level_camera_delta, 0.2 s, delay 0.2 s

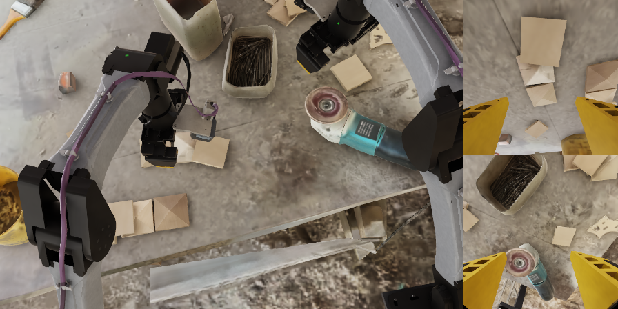R 112 687 511, -19 97 16, 76 4 64, 92. L -204 768 381, -1 100 2, -9 2 -100, 93. Camera 849, -10 91 40, 99 11 0

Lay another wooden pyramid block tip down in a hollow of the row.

R539532519493510496501 L531507502499505499501
